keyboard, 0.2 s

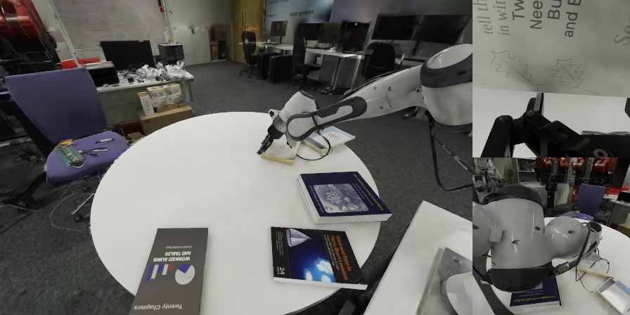R 107 546 802, -48 86 18, -35 0 -94, 87. Camera 562, -2 60 80, 100 3 0

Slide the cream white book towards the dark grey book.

> x1
